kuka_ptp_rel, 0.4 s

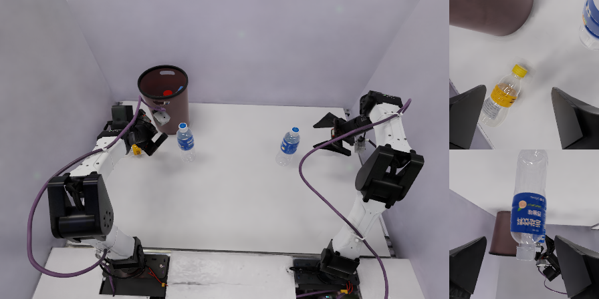R joints -17 121 115 -82 -31 81, 425 -309 185, 17 48 -86, -98 15 -11, 86. L joints 6 91 65 -19 19 46, 427 320 147, 70 -25 -67, -60 -72 -35, 86. Camera -125 29 874, 57 0 -82, 3 -100 1

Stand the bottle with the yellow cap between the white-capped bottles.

R: GRIP(85.4)
L: PTP_REL {A1 -1.31, A2 19.68, A3 27.73, A4 -25.07, A5 -14.71, A6 14.71}
L: GRIP(85.8)
